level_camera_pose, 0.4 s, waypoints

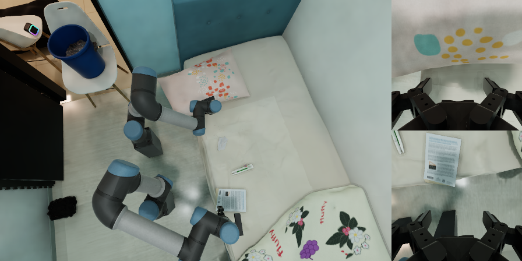R 131 1098 -178, 0 100 0, 9 0 -100, 85. L 94 1356 540, -11 96 27, 92 -1 39, 85. Camera 1401, 0 96 27, 100 0 0
R533775205500600500509500400085 L524839385489596527592499539085

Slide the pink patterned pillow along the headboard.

L522840387489596527593500538085
